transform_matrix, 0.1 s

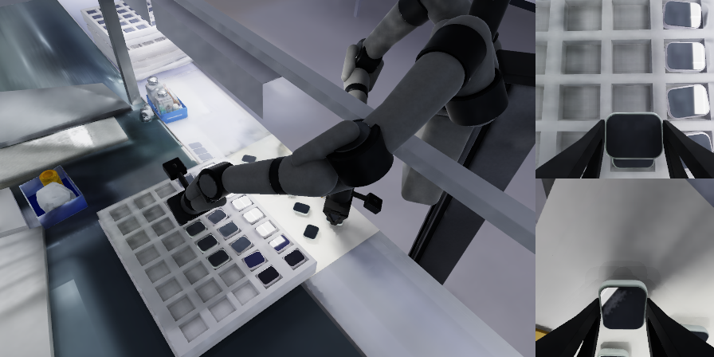R 184 107 10, 1 0 -100, 3 100 0, 36. L 540 279 120, 47 -35 -81, -59 -81 0, 47. Camera 170 806 846, 20 -67 -71, -96 -29 0
right matrix: -1.000 0.030 0.006 0.184 0.030 1.000 0.001 0.107 -0.006 0.001 -1.000 0.010; gripper: 0.036
left matrix: 0.656 -0.590 0.470 0.540 -0.479 -0.807 -0.346 0.279 0.584 0.002 -0.812 0.120; gripper: 0.047

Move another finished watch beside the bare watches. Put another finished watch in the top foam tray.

right matrix: -0.999 0.032 0.004 0.183 0.032 1.000 0.000 0.107 -0.004 0.000 -1.000 0.010; gripper: 0.030
left matrix: 0.660 -0.586 0.470 0.549 -0.470 -0.811 -0.349 0.271 0.586 0.009 -0.811 0.108; gripper: 0.041
